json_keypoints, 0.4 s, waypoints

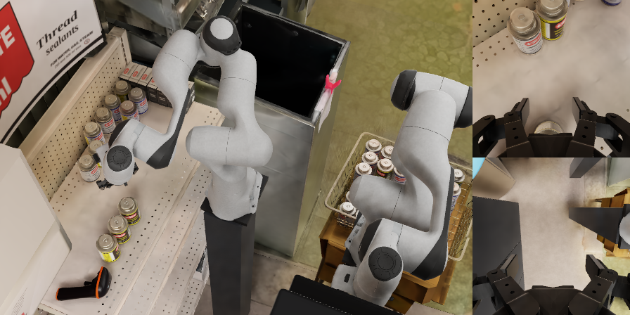R -331 -242 309, 1 1 -100, 100 -1 1, 85. L -133 590 140, 24 33 -91, 82 -58 1, 54. Camera -913 -152 1762, 52 21 -83, 38 -92 0
{"right": {"points": [-333.3, -243.5, 429.1, -383.9, -242.1, 308.3, -279.0, -242.8, 309.9]}, "left": {"points": [-162.2, 550.5, 249.2, -103.2, 568.8, 139.9, -163.3, 611.4, 139.4]}}

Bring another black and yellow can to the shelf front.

{"left": {"points": [-66.4, 632.9, 244.9, -22.1, 674.8, 135.1, -94.9, 686.5, 135.0]}}
